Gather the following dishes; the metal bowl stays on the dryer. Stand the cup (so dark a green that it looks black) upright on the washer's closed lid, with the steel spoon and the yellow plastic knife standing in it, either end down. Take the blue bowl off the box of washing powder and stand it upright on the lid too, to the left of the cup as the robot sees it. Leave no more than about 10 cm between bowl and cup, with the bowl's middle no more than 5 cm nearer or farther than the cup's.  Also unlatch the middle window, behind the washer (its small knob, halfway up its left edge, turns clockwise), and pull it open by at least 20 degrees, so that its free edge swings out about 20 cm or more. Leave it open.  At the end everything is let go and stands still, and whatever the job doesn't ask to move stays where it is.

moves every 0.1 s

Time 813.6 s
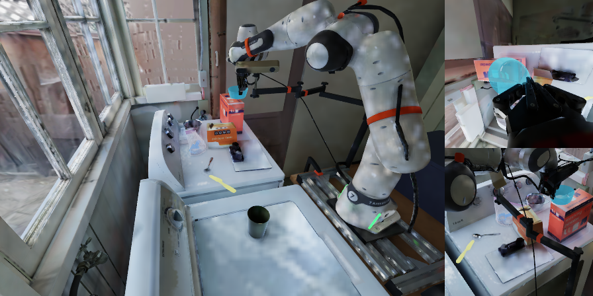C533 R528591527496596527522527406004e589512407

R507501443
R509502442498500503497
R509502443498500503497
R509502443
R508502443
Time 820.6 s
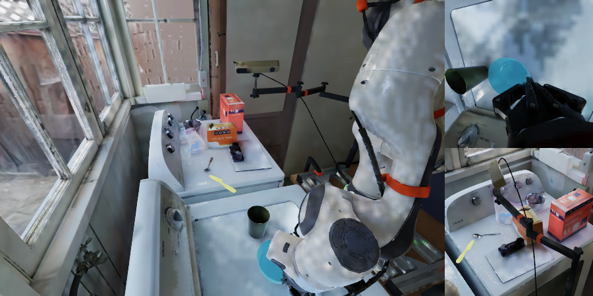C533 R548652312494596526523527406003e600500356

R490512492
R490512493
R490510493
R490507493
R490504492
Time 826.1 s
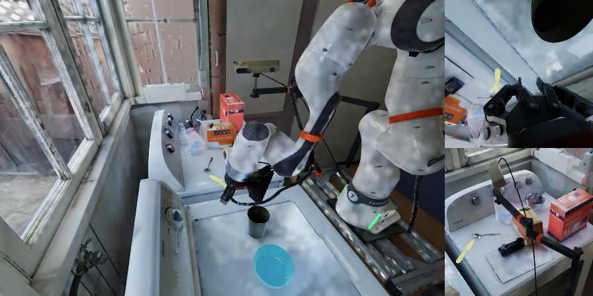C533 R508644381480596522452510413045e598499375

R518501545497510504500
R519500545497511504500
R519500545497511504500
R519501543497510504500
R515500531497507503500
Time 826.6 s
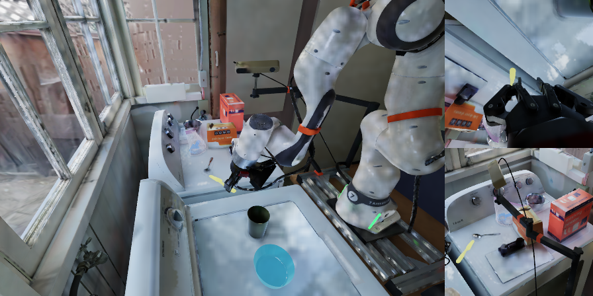C533 R513646398478595521441504420045e599499380

R513502527497507502500
R511504523498506502500
R510506523498506502500
R509507520498505501500
R507511516498504501500
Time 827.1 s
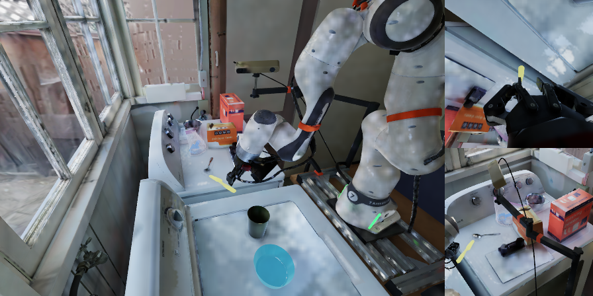C533 R515646405476595520435500424045e599499382

R504514512499503500500
R503516510
R501517509499502499500
R498516509
R496516509500502500500
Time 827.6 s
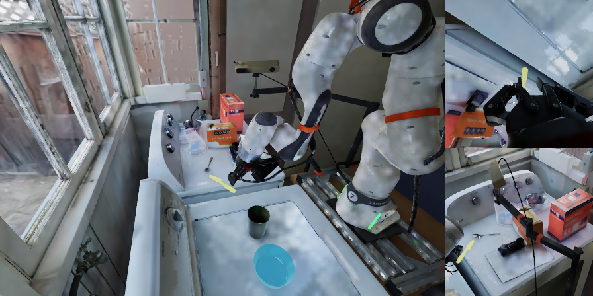C533 R517649408476595519433498426045e597500383

R495514510
R495512509
R495510507
R495507505
R495506504
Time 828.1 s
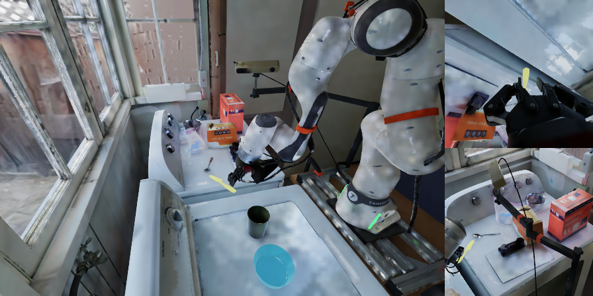C533 R517651409476595519432498427045e594502383

R495505504
R496506505
R497506504
R498505503
R498503501
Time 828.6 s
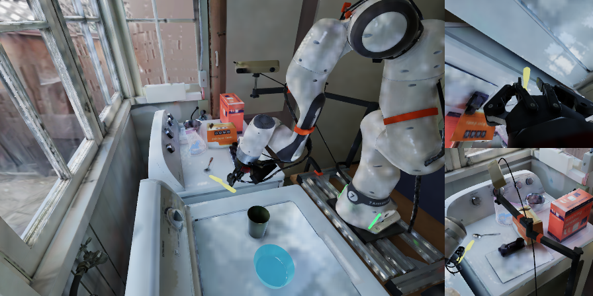C533 R516652410476595520432499427045e592502383

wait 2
R501498500
R501498500
R501498500
R501498500
R501498500
R501498500
R501498500
R501498500
R501498500
R501498500
R501498500
R501498500
R501498500
R501498500
R500506501
R498515502499498500500
R497523503
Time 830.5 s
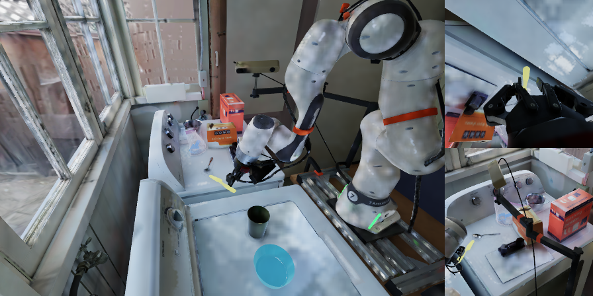C533 R515653410475595520432497426045e591503383

R496530504500496499500
R496530504500497499500
R492530504501497499500
R490528503
R490524503
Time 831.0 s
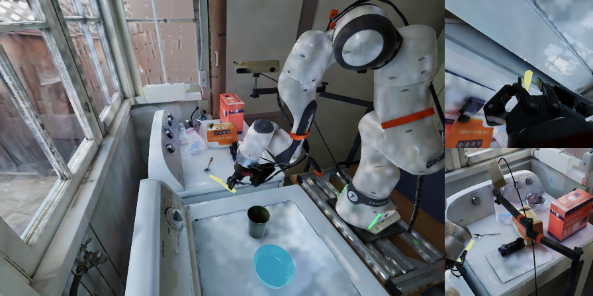C533 R515658411474595517434496425045e584507382

R491522503
R492520504
R493518504
R494518505
R494518504
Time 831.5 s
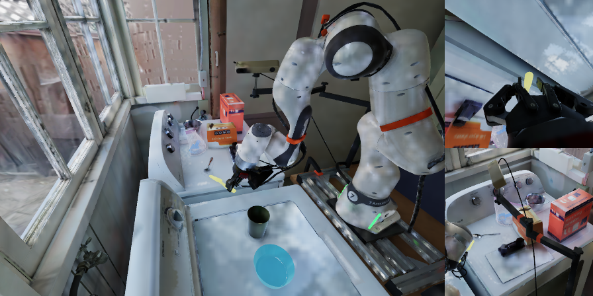C533 R514662412475595517434496425045e579511380

R494517504
R494516503
R494513503
R495512502
R495510502
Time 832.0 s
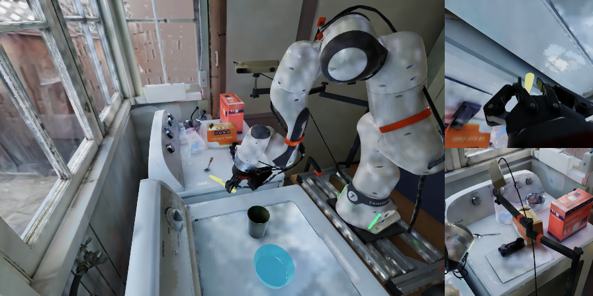C533 R514664412475595517435496424045e577513380

R496510502
R496510502
R496509502
R497508501
R498505501
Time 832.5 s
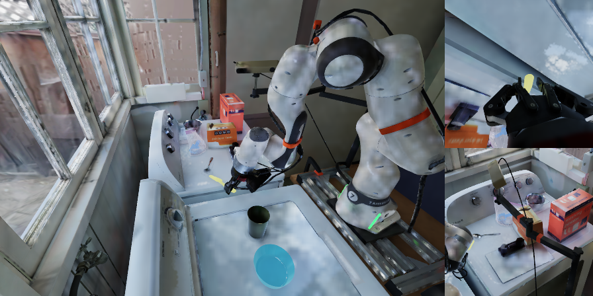C533 R513667412475595518435497424045e575515378

R500502503
R500499503
R501497503
R501497503
R501497503
R501497503
R501497503
R501497503500501500460
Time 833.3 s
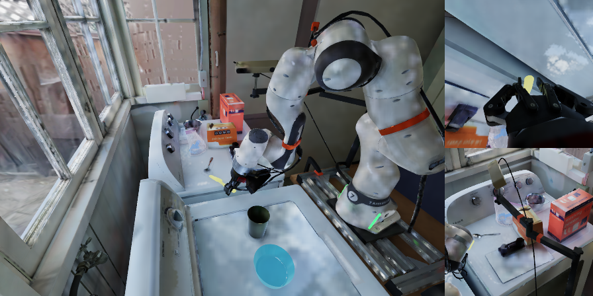C533 R512668412475595518435498424045e574516377

R501497503500501500460
R501497503500500500460
R501498499500500500471
R501498497500500500478
R501498497500500500478
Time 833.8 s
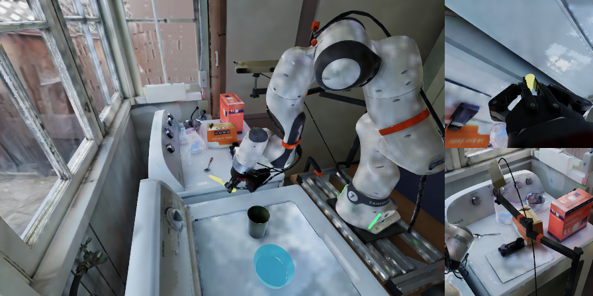C533 R512667413475595519434498425022e574516377

R501498497500500500478
R501498497
R501498497
R501498497
R501498497
R503492497
R505485496
R507476496
R508468496
R508462497
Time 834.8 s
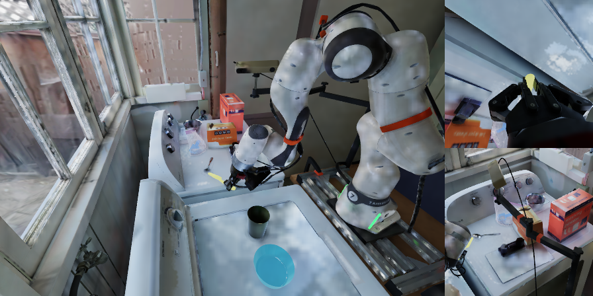C533 R512661412475595520433498425022e580511380

R508458500
R509468502
R509481501
R509495498
R507503496
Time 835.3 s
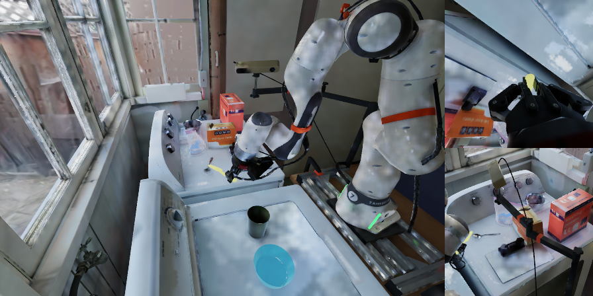C533 R513651413474594520434498425022e592503385

R504506496
R502505498
R501504499
R501503501
R501502501
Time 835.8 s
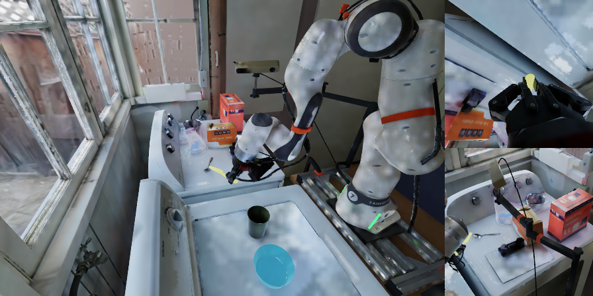C533 R514652412475595519434498425022e592503385

R500502501
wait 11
R498500500
R498500500
R498500500
R498500500
R503492494500497496490
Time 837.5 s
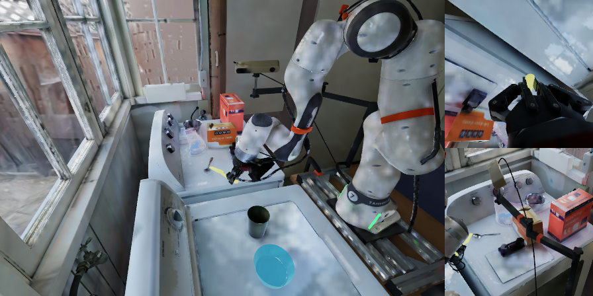C533 R514652412476595519434498425022e592503385

R507485488501494491490
R516475482502490485490
R523464479503489483490
R528455478504488482490
R532452478504487481490
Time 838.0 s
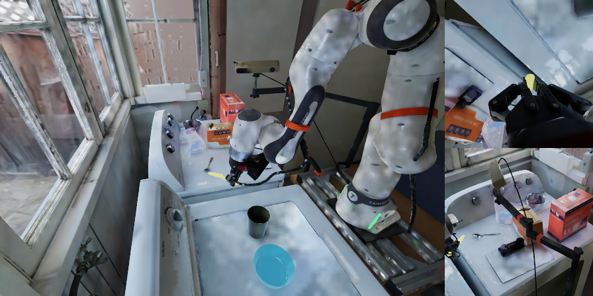C533 R516647404492598517445509417022e599499384

R534452478503487481490
R533454478502487481490
R530455478501488481490
R527456477500488481490
R524456476500488481490
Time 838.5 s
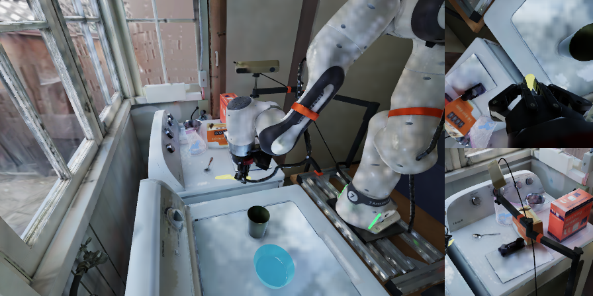C533 R527633394514598517464521409022e609495376

R523456476499487481490
R523456476498488481490
R523456477498488481490
R523456477497488481490
R523456477497489481490
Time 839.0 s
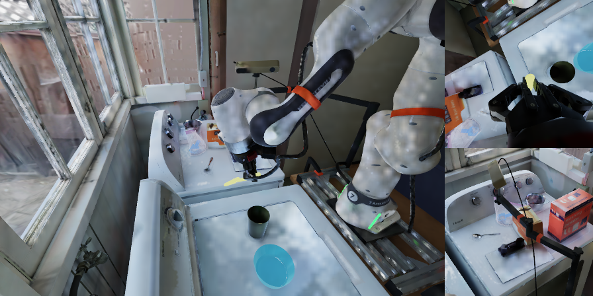C533 R534622385533593516483523404022e612494374

R523456477496489481490
R522456478496489481490
R522458478495490481490
R521459477495490481490
R520461477494491480490
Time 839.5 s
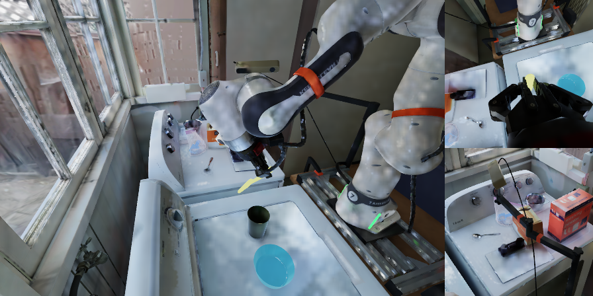C533 R544607374554583516505515401022e611494372

R519463476494491480490
R518466475494491480490
R517468475493492479490
R513482478495493482490
R508496482496495484490
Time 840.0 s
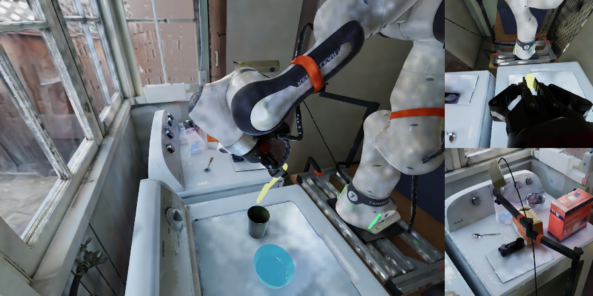C533 R551597363570570515519501402022e606496371

R501513490499497489490
R497524496501499493490
R494530501502500496490
R491533503503501498490
R491534504503501499490
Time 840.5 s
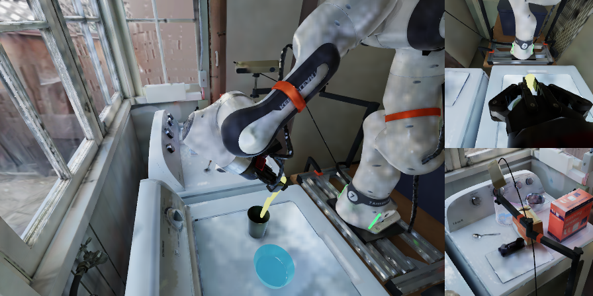C533 R551608360575565513522495402022e597500372

R490534505504501500490
R492523506505501501490
R493520508506500501490
R493517508507500501490
R492517509507500501490
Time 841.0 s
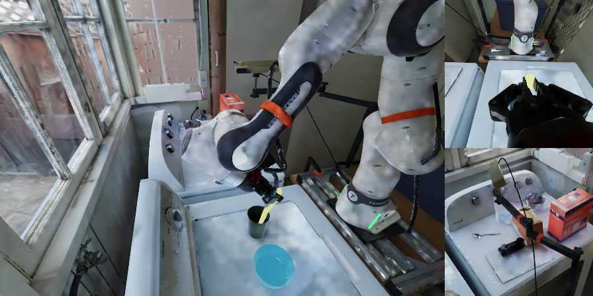C533 R549618358576564511521492403022e590503373

R493513510508500501490
R493512510508500501490
R493510511509500501490
R493509511509499502490
R493509512509499502490
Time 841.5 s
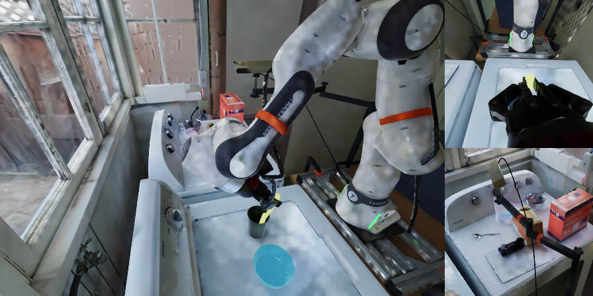C533 R549623357576564510520491402022e587505373

R493509512509499502490
R493509513509499501490
R493507513509499501490
R493505514509499501490
R493502514509499502490
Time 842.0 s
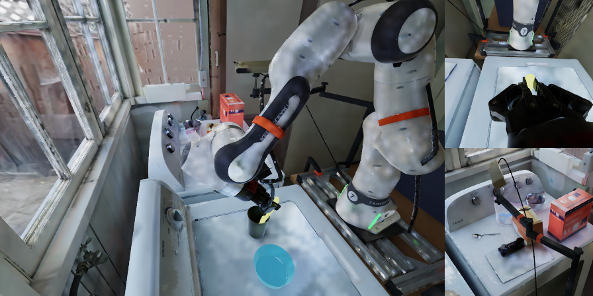C533 R548626357576564509520491402022e585506374

R494500514509498502490
R494499514509498502490
R495499513509498502490
R496498510507499501490
R498498507505499501490
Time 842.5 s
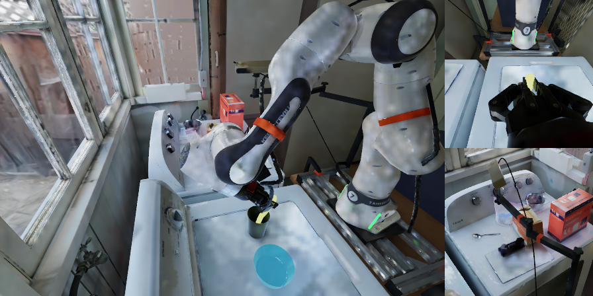C533 R547627360575565514521497402022e585507373

R500498504
R501498502
R501498501
R502498501
R502498501
R501498500
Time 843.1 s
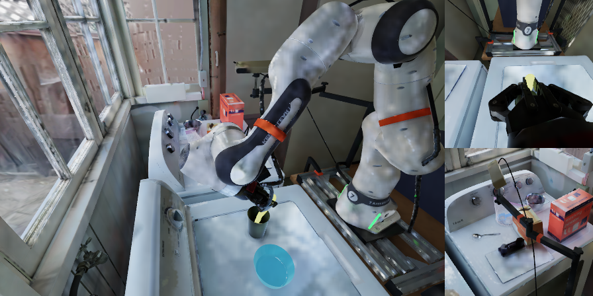C533 R547627360575565516521500402022e585507373

R501499500
hold
hold
R500499500500500500520
R500499500500500500520
R500499500500500500520
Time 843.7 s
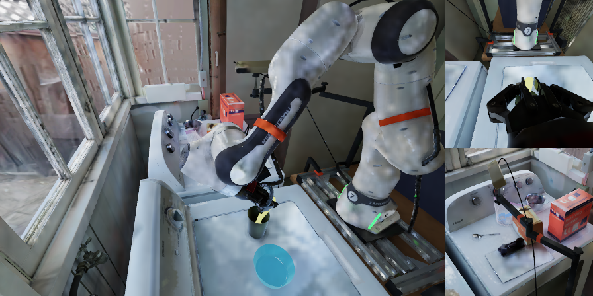C533 R547626361575564516521500402036e585507373

R500500500500500500513
hold
hold
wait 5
R493494498
R485487497
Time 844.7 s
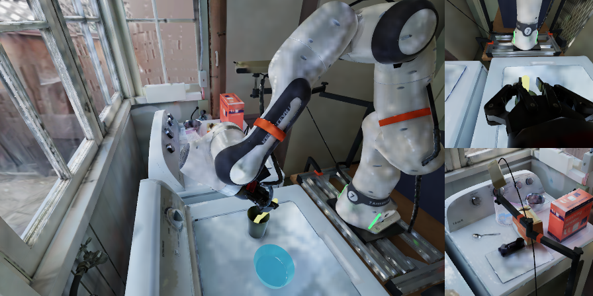C533 R546626361575564516521500402043e585507373

R476481497497499501500
R469478498495498502500
R466485509491495504500
R465492519488493505500
R469501531486491506500
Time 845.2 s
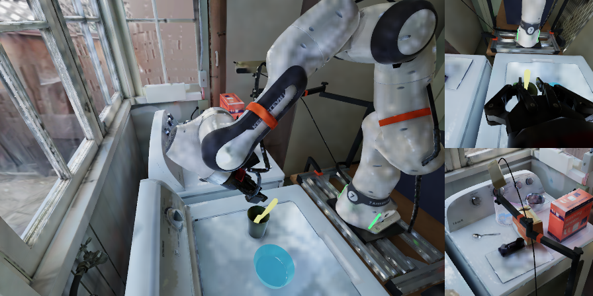C533 R536618363571569515526495404043e585507373

R472507538485491506500
R474513541485490508500
R475515542485490508500
R476516541485489509496
R477516540485489509500
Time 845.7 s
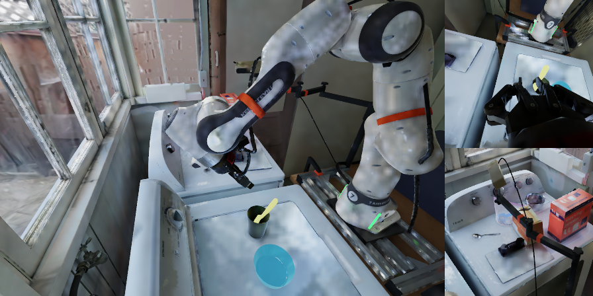C533 R527621376564576511536483408043e585507378

R478516540486489510495
R479516541487489510500
R480516541487488510500
R481517541487488510500
R481517541488487510500
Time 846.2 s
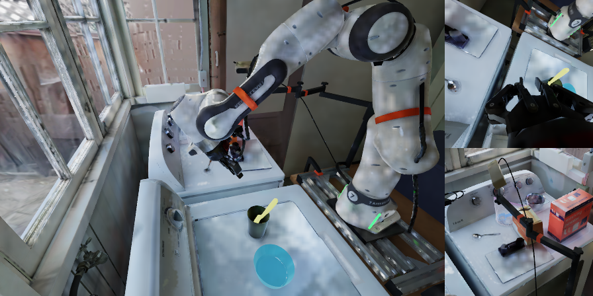C533 R519624391554584506550474417038e585507383

R481518541488487510500
R481519540488487510500
R480519540489487510500
R479519541489487511495
R477518541489487511495
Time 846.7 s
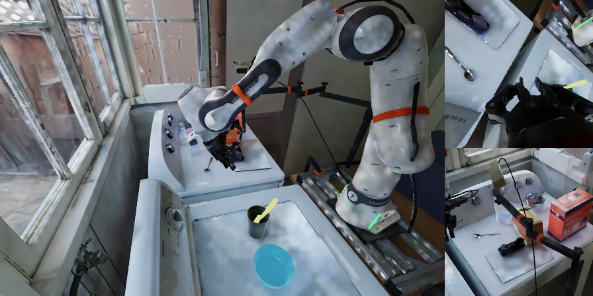C533 R512629407542591502565471430038e585508388

R476518541489487511495
R475517541489487511500
R474517540490487511500
R473517539489487511500
R472518539489488512500
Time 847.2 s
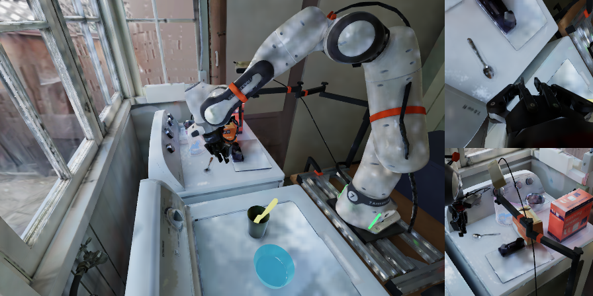C533 R505633424530595499581474447033e584510395

R471518538489488512500
R471519537489488513500
R471519536489488513500
R470519535489488513500
R470519535489488514500
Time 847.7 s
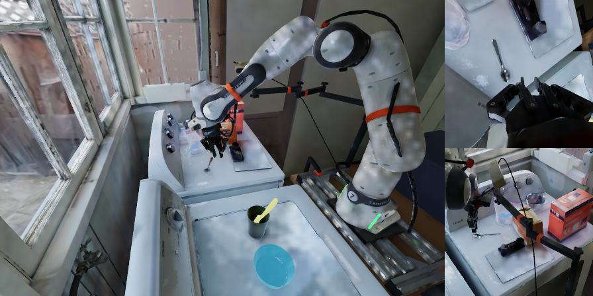C533 R497638440519598496591481463033e582515403

R469520535489488514500
R469521534490489514500
R475517524491492511500
R476517520492493511500
R477516516493494510500
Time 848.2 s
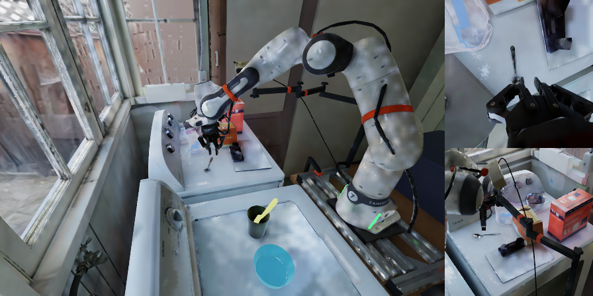C533 R492643451510599491596488476033e580522410

R478515515493494510500
R481513513493495510500
R483514509494496509500
R486514506494497508500
R487514503495498507500
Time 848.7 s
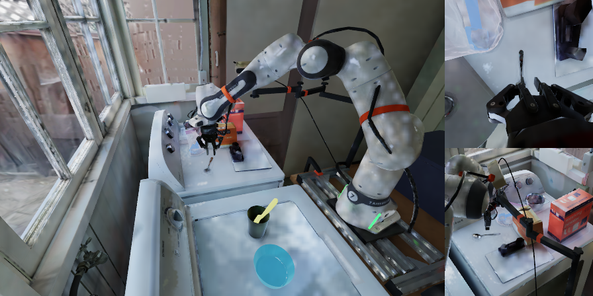C533 R488647457505599489598494484033e579526415

R488514501495499507500
R488513501495499507500
R489513501495499507500
R490512502495499506500
R490509501495500506500
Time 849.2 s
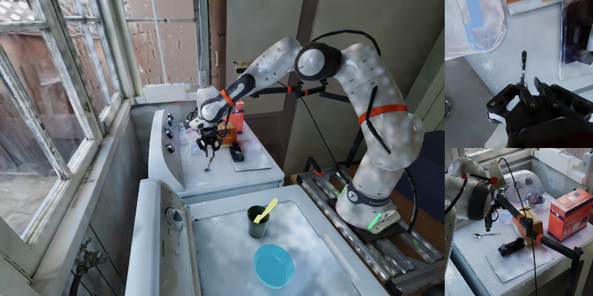C533 R487651457503599488599496486033e578528416

R491506501495500505500
R491504500495500505500
R491503500496500505500
R492503499496501505500
R493504499496501505500
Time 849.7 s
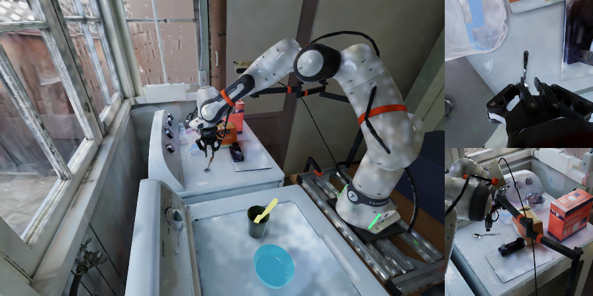C533 R486651457501599487599497487033e578529417

R494504500496501504500
R496503501497500502500
R497502500
R498500499
R499499498
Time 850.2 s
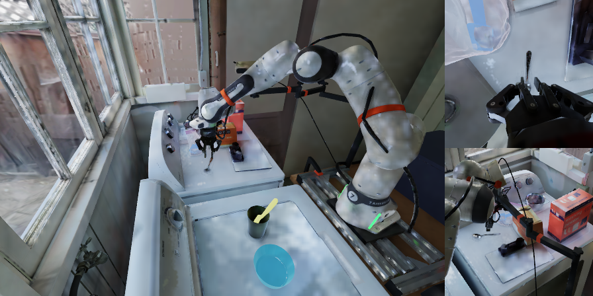C533 R485652458498599484599500486033e578531419

R500499498
R501499499
R502499499
R502499499
R502499499
R502499499
R502499499
R502499499
R502499500
hold
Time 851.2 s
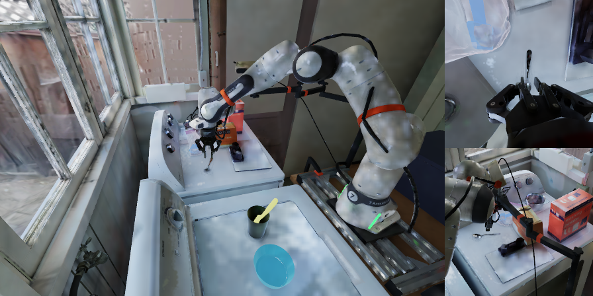C533 R484652457498599483599500486033e578531419

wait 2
R501505500
R502513499501499500500
R502520498
R502524497
R502526498501498501500
R501524499
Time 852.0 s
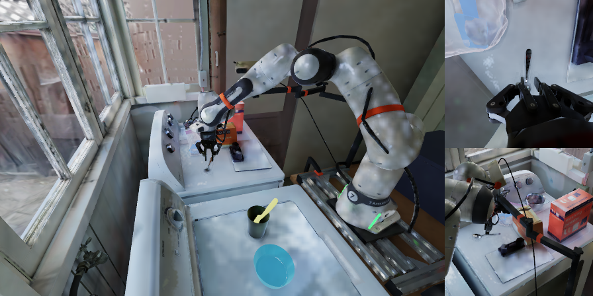C533 R485656456500599483599498487033e577532419

R500521500
R500519500
R499516501
R499515501
R499514501
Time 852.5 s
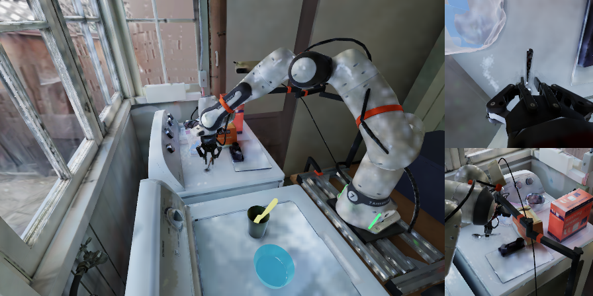C533 R486661455500598482599498488033e576535420

R499513501
R499512502
R499510502
R499509502
R499508503
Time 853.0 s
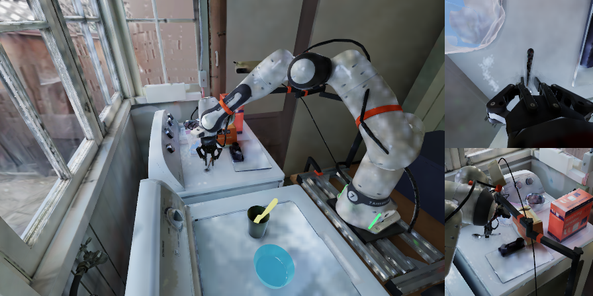C533 R485663455499598482599498488033e576535420

R499507503
R500507502
R501506501
R502504501
R502502501
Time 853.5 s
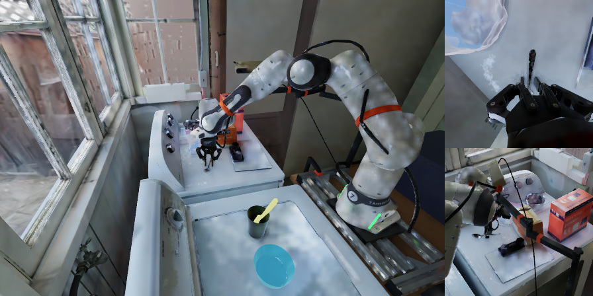C533 R485664455498599483599500488033e575536420

R502502500
R503502500
R503500501
R503499501
R500500500500500500500
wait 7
R500502500
R500504500
R500504500
R500504500
R500504500500501500467
